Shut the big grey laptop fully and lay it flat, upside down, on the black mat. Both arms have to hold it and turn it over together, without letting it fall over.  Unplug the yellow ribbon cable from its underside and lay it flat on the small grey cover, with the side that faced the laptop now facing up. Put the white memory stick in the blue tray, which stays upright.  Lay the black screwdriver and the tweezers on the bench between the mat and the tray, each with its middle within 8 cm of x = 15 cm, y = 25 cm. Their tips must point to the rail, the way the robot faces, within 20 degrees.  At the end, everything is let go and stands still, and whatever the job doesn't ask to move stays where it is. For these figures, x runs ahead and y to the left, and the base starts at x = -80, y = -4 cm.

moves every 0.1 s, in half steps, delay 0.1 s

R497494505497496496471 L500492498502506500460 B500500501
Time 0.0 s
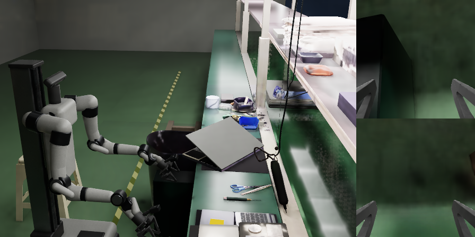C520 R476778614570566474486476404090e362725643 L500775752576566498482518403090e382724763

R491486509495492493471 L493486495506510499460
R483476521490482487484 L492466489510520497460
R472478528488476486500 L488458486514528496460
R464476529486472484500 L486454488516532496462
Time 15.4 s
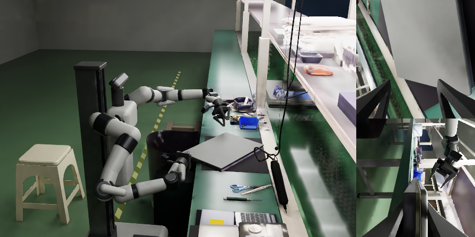C520 R513703680532500595503400498023e422711607 L565683733527556422473582550055e473665793

R502458498516502516490 L503490534478496499500
R504456497516500516490 L505488534477496497500
R506456497516500516490 L504490532478496499500
R505456495516500516490 L504492530480496499500
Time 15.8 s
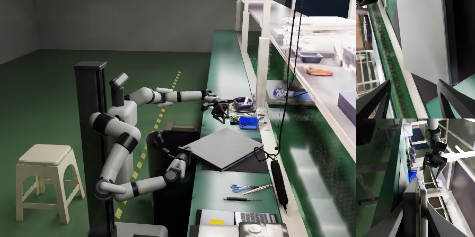C520 R513695679533493594514402488023e422707604 L565681740530544415473589536055e472667794

R507456495516500516490 L503490526482498498500
R507458495516500514490e503488490 L503492520486498498500
R509458493516500514490e503490492 L504494514490498499500
R507466495512500513490 L507500491494500499500
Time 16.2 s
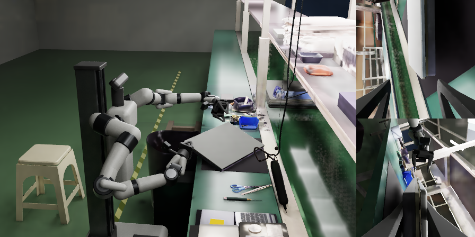C520 R515688678534487593524406478023e422704601 L566680744531535412473592527055e472670793

R505474495509500509490 L512508472
R504484497 L515510460
R502490500 L513506462
R500494500 L512504468
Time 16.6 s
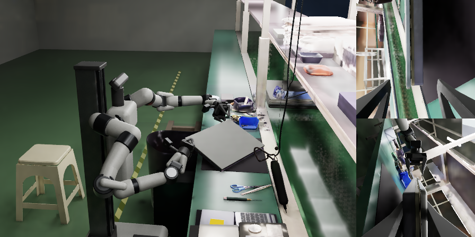C520 R515685677534485593528407475023e423703600 L568683738531534411473593527055e473672792

R500492500 L507500481
R500492500 L508500483
R500494500 L508500483
R500496502 L507500481
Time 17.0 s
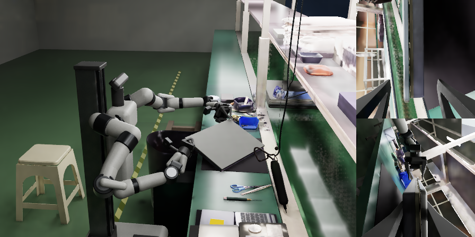C520 R516685677535485593528408475023e423703600 L569684734531534411473593526055e475675790

R500496500 L506500485
L505500489
L505500489
L506500487
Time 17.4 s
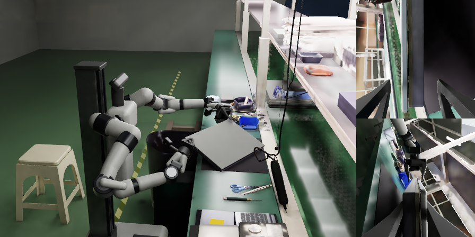C520 R516685677535485593529408474023e423703600 L570685732531534411473593526055e475676789

L506500487
L503498492
L501496496
L501496496
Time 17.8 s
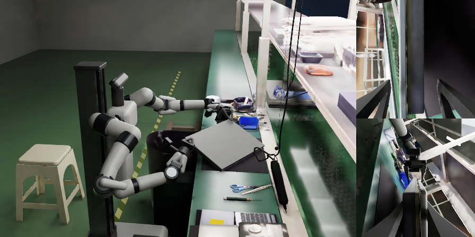C520 R516685677535485593529408474023e423703600 L570686731531534411473593526055e476677789

L502496498
L502496498
L502496498
hold
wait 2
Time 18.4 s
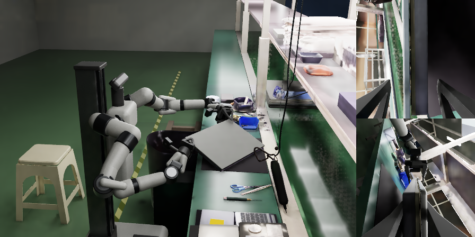C520 R516685677535485593528408475023e423703600 L570685731531534411474593526055e476677789

hold
L500500500500500500460
L500500500500500500460
L500500500500500500460
L500498500500500500478
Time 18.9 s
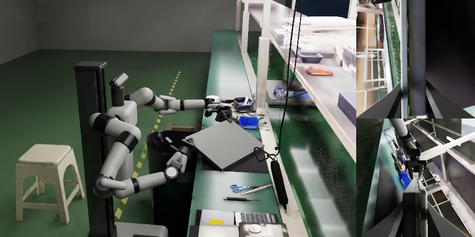C520 R516684677535485593529408474023e423703600 L570685731531534411473593526023e476676789

L500500500500500500478
L500500500500500500478
R502492498503500504490 L502492498503502504490
R505484495505500507490 L505482495505504509490
R512464486514498514490 L506462487510508517490
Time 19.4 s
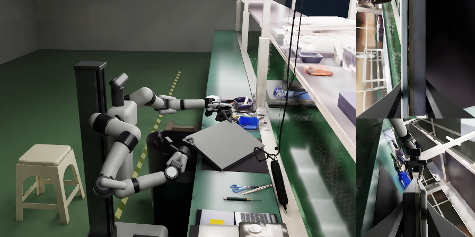C520 R516683677535484592531409472023e423701599 L571683730529536411471591528023e478673788

R517450476519496518490 L506452483513510524490
R519444463519490522490 L499442478514508526490
R522444455519488522490 L493438477514504526490
R521446451517484522490 L483440478512500527490
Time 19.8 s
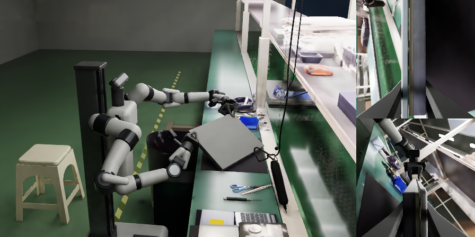C520 R520673671534477591544418463023e426695596 L572675726518547414457583536023e482664785

R518450451517482522490 L475440477510500527490
R516456451515480520490 L469444480506496527490
R516460451515480520490 L467448482506494525490
R518466455513480520490 L464450485504492526490
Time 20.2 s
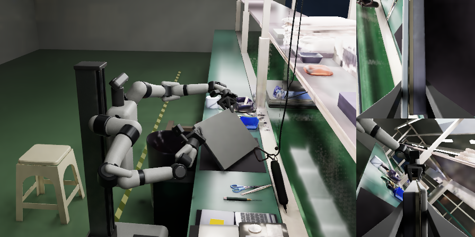C520 R524661660525469592564434460023e431684591 L567665722509557419437567540022e480653787

R520468457513480518490 L464452487502492526490
R523472461511480521490 L462454489499490524490
R525472464511478521490 L462458491499488524490
R526476470511478521490 L465460493496490527490
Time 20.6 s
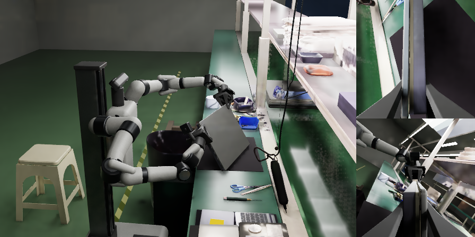C520 R528655652516464592579449466023e435679591 L561659720504560420422552534023e475645789

R528478472511480523490 L467460492494490527490
R530480480511480523490 L467464496492490527490
R530482484509480523490 L467466498490490528490
R529484490509482523490 L474468502486490528490
